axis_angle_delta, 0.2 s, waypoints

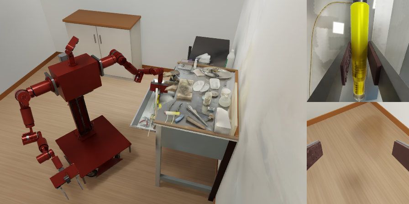R 611 -405 -232, 75 0 -66, 0 -100 1, 94. L 312 600 -195, 5 -16 -99, -77 -64 7, 21. Base. Head 47 37. Camera 1457 -475 1142, -56 50 -66, 66 75 0

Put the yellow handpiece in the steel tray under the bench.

right position: 0.0 0.0 0.0
left position: 0.1 -0.1 -0.7; rotation: 0.23 -0.96 -0.17 0.1; gripper: 0.4
